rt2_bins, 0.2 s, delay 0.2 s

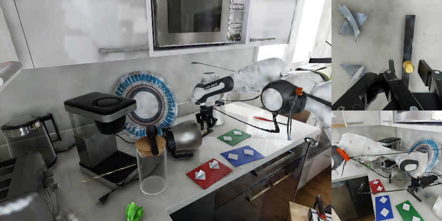R 607 -430 35, 1 -1 -100, -97 25 -1, 41. Camera 281 533 576, 49 -78 -38, -85 -52 -3

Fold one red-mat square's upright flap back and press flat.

0 108 148 130 128 127 97 139
